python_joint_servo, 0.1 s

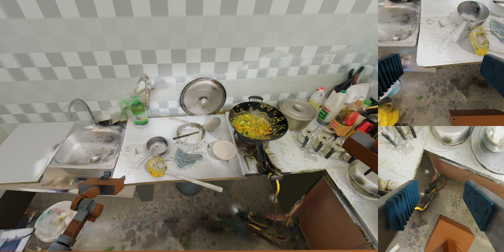R joints 125 -58 -74 -89 3 113 36, 452 -674 409, 18 -36 -92, -90 -44 -1, 51. L joints -80 -88 104 -99 14 44 -19, 520 374 203, 72 -1 -69, -2 -100 0, 88. Torso joints 425. Base. Camera 57 0 1017, 72 0 -70, 0 -100 0
right.servo_j([2.182, -1.009, -1.299, -1.558, 0.049, 1.975, 0.630])
right.gripper.move(0.051)
left.servo_j([-1.405, -1.536, 1.814, -1.723, 0.238, 0.776, -0.323])
left.gripper.move(0.088)
torso.move(0.425)
base.move(0.000, 0.000, 0.000)

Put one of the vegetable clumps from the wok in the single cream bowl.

right.gripper.move(0.050)
base.move(0.009, -0.003, 0.016)
